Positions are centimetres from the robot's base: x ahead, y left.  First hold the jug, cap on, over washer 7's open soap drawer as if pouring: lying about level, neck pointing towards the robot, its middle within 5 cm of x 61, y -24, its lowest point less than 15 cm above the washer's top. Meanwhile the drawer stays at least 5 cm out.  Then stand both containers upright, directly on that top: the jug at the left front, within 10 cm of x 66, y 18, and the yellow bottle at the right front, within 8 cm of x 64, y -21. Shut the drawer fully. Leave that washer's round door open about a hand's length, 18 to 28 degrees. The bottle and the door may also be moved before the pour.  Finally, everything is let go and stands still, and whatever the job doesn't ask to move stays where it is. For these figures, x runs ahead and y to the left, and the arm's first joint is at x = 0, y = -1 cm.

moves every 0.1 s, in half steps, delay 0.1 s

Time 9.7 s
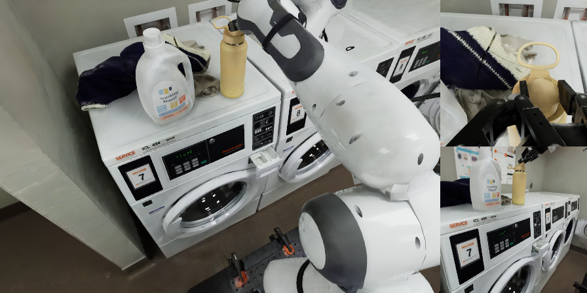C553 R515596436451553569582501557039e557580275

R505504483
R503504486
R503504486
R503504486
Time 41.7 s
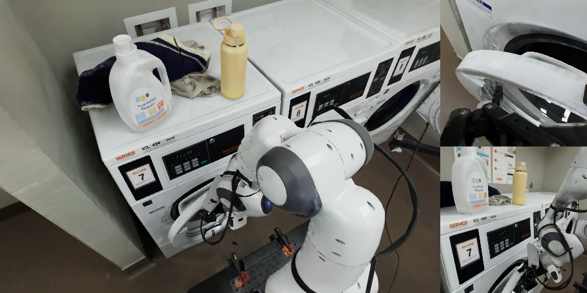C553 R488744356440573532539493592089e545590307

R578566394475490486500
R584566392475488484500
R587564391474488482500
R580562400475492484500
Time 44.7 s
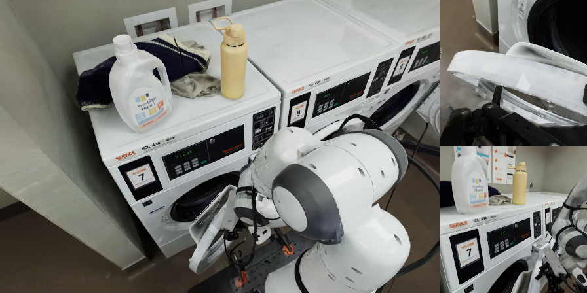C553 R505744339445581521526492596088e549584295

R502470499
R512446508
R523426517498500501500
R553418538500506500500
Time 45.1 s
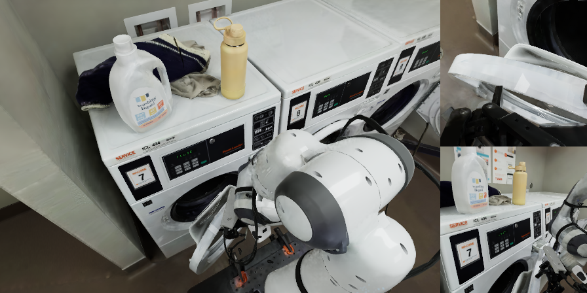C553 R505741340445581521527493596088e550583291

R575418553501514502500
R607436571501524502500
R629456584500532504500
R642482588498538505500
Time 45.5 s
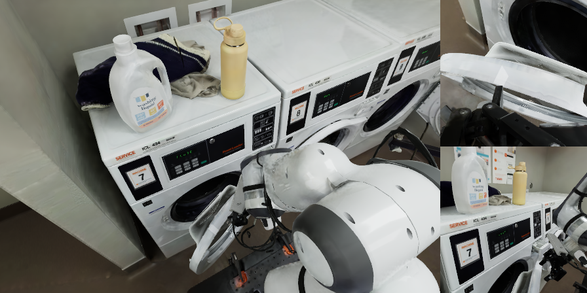C553 R517730349448581526534492594088e554580278

R643502592496540506500
R638518596494544507500
R634530604495546508500
R631546611495550508500
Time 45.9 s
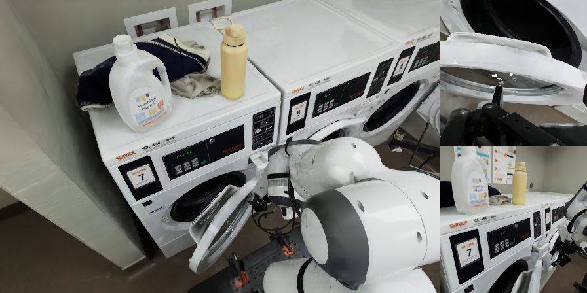C553 R539727362455581538555492583088e558580279

R629558618495556508500
R606564625497558510500
R586568628499556509500
R547564621500540506500
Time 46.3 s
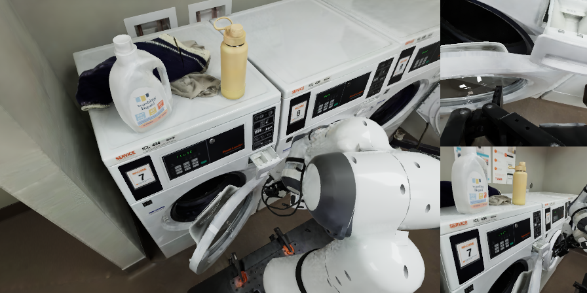C553 R557730378463578551578496562088e562582291

R519558615500526504500
R496550604498514501500
R482542594497508499500
R470536586
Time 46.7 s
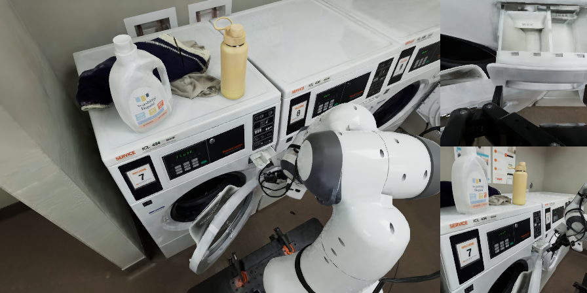C553 R560733393468576557587499549088e563587304

R463532580
R466530570
R469530565496502500500
R477532553
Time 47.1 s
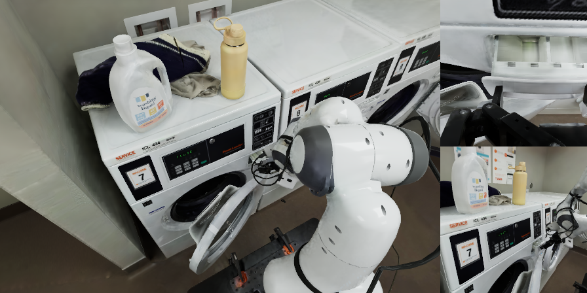C553 R554734405469576558587499549088e562591311

R483532545
R487532535
R489530528
R489530523
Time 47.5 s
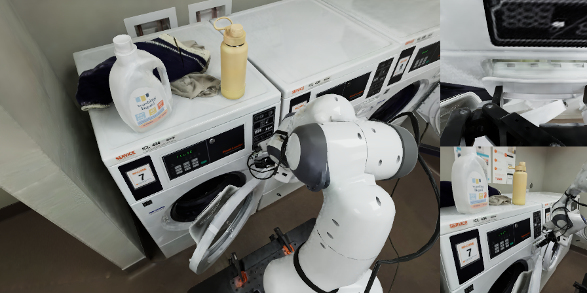C553 R552734410469575558588500548088e562592314

R491528522
R491528521
R489528523
R486526525
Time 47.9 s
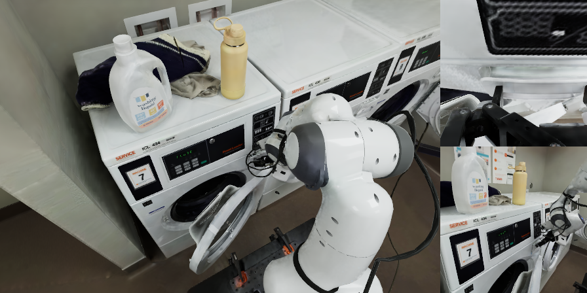C553 R551735411470576557588500547088e561593316

R484526527
R484526527
R484524527
R483524528e483522530
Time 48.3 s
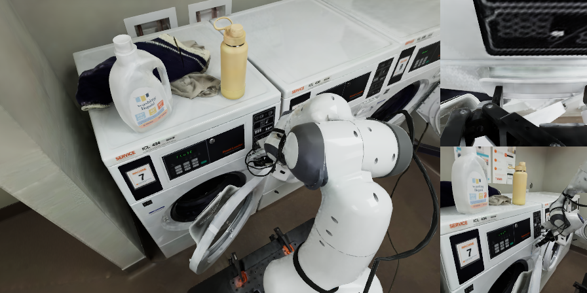C553 R552735411471577557589500546088e561594316

R482524526e483522530
R482524526
R482524526
R482524526
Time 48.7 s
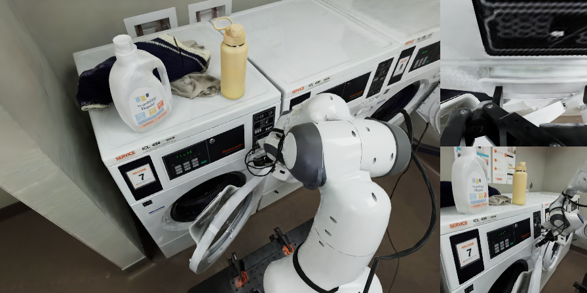C553 R552735411471577557589499546088e560594316

R482524526
R488520515
R495516504
R505508483
R517500464
R530482438
R540464417
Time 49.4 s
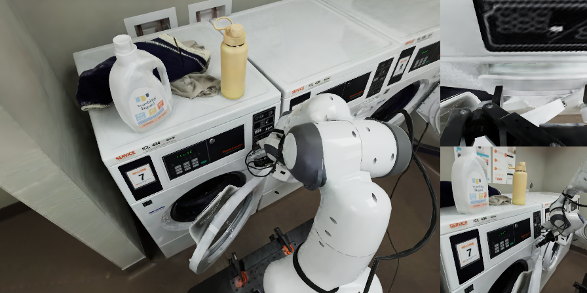C553 R553735410471577557589499546088e561593315

R542446412501494504500
R540434413501496504500
R529434423502496506500
R520438433502494506500
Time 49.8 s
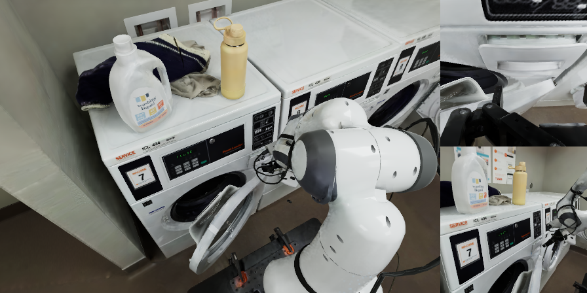C553 R560727399473578556589499545088e562586303

R510454447502494506500
R506466459501494504500
R500484472500494504500
R497496482500494504500
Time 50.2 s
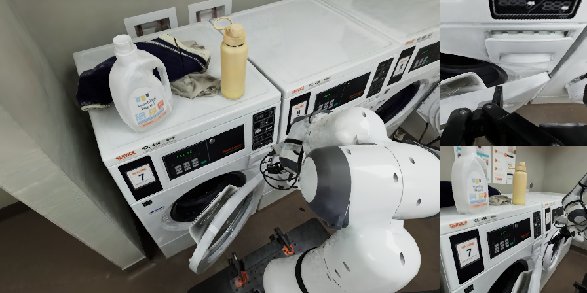C553 R562720394472577557589498546088e562583293

R498504488500496504500
R497508491500496504500
R497508493500496504500
R496508495500496504500
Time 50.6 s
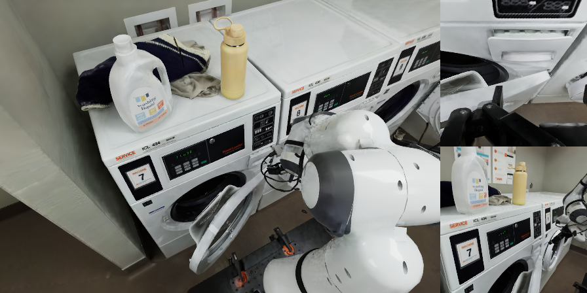C553 R562720392472577557589499546088e562582291

R499506496
R499504498
R499504498
hold
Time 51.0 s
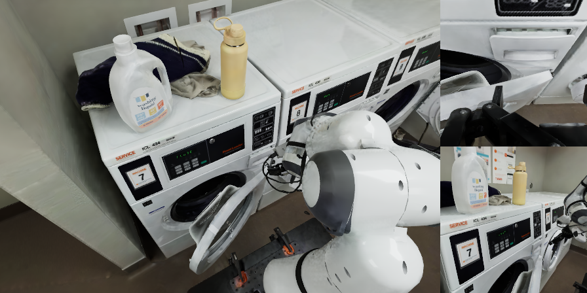C553 R562720392470577557588500547088e562582291

R496502500
hold
hold
hold
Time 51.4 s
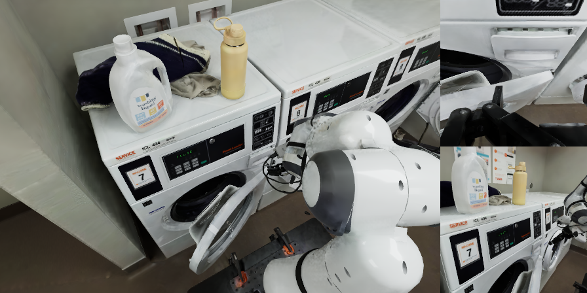C553 R562720392469577557588500547088e562582291

hold
hold
hold
hold
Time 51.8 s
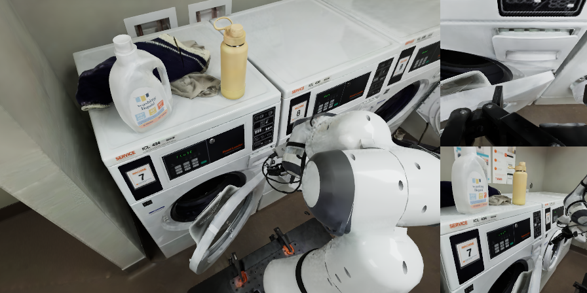C553 R562720392469577556588501547088e562582291

hold
hold
hold
hold
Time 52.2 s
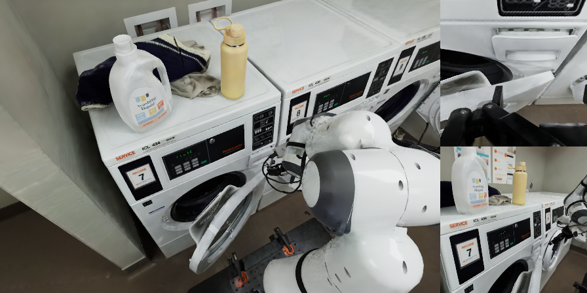C553 R562720392469577556588501547088e562582291

hold
hold
hold
hold
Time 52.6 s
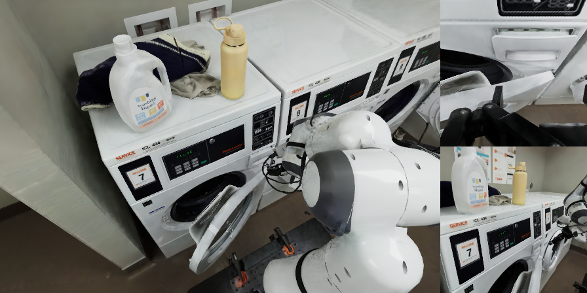C553 R562720392469577556588500547088e562582291

hold
hold
hold
hold
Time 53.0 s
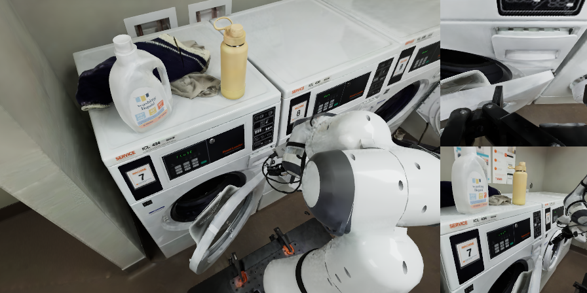C553 R562720391469577556588500547088e562582291

done
